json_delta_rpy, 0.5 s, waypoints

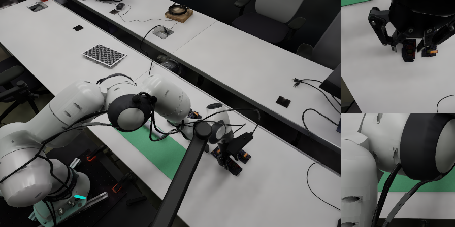R 594 -431 55, -10 -57 -82, 99 -14 -2, 70. Camera 145 -435 977, 41 39 -82, 69 -73 0

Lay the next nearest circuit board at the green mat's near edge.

{"arm": {"position": {"x": 12.3, "y": -8.2, "z": -10.5}, "rotation": {"roll": 0.3, "pitch": -0.8, "yaw": 1.3}, "grip": 0.34}}
